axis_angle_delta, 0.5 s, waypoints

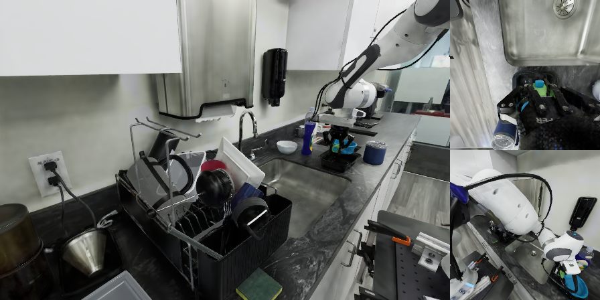R 378 -521 95, 0 1 -100, 98 -19 -1, 34. Camera 257 565 464, 54 -77 -35, -82 -57 0

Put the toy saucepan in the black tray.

position: 0.0 -0.2 -4.2; rotation: -0.93 -0.24 -0.26 0.3; gripper: 0.0
